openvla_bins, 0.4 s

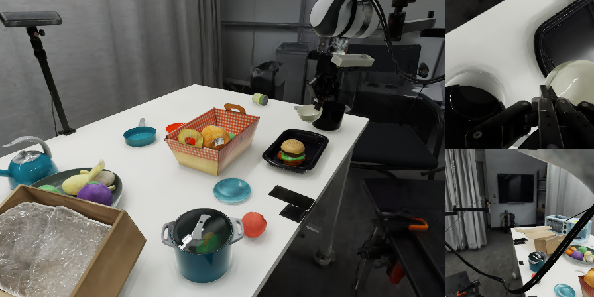R 319 -140 946, -9 90 42, -89 12 -43, 3. Camera 459, -2 -87 -48

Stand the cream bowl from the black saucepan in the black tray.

113 160 124 119 120 145 0
